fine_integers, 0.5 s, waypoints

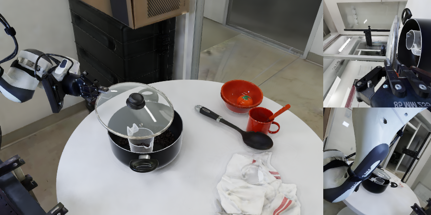R 539 139 182, 26 -96 7, 1 -7 -100, 16. Camera 105 -497 737, 57 52 -63, 67 -74 0
53929,13859,18187,-2733,20043,-21567,1550

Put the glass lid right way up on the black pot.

53919,13803,14955,-2693,20062,-21555,0
